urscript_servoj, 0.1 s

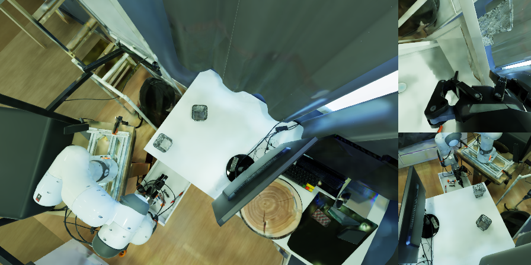R joints -21 68 -16 -127 91 87 -83, 331 2 -48, 47 85 -23, 41 2 91, 88. Camera 543 128 1143, -2 16 -99, 99 13 0
servoj([-0.3590, 1.1859, -0.2849, -2.2129, 1.5883, 1.5212, -1.4400])
rq_move(0)

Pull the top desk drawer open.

servoj([-0.3959, 1.3096, -0.2688, -2.0773, 1.5556, 1.4824, -1.6205])
